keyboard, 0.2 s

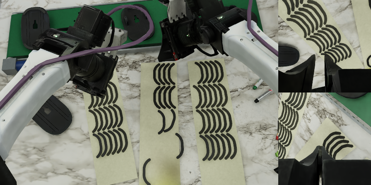R -11 762 420, -71 67 23, 65 48 60, 0. L -166 735 314, 10 97 23, 92 -1 -39, 17. Camera 852, -9 92 38, 100 9 0

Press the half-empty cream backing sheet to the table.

R> d12 f16 w9 k2 j1 L> d26 f5 s9 q3
